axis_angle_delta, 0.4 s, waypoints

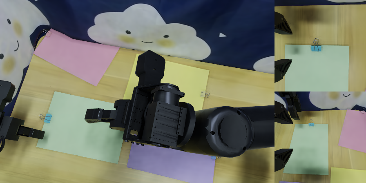R 244 137 244, -1 56 -83, 1 -83 -56, 60. L 182 385 91, 0 0 -100, 0 -100 0, 59. Camera 174 33 793, 29 6 -96, 19 -98 0

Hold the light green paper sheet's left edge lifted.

right position: 0.0 0.0 0.0; gripper: 6.0
left position: 0.1 0.0 1.7; rotation: 0.17 -0.85 -0.49 0.2; gripper: 6.0
